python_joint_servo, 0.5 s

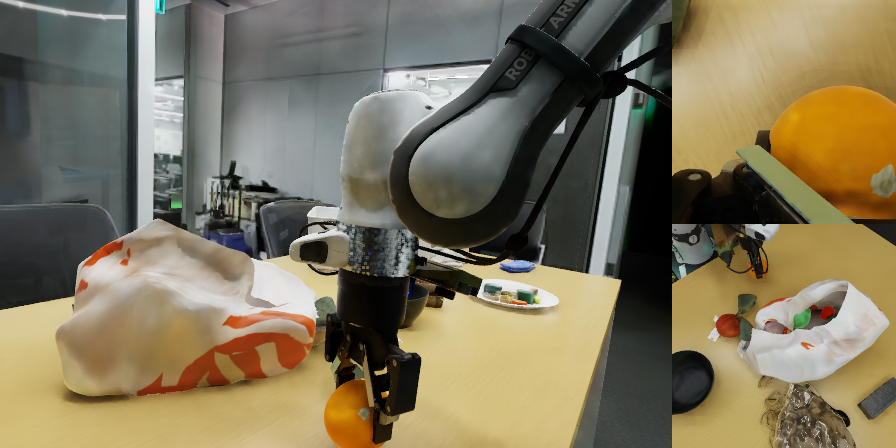R joints 11 -17 7 -164 3 148 -54, 335 111 43, -1 2 -100, -94 34 2, 71. Camera 95 475 317, 62 -77 -14, -77 -64 7
arm.servo_j([0.197, -0.299, 0.123, -2.861, 0.046, 2.575, -0.950])
arm.gripper.move(0.071)

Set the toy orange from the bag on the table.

arm.servo_j([0.197, -0.307, 0.129, -2.887, 0.021, 2.599, -0.941])
arm.gripper.move(0.031)
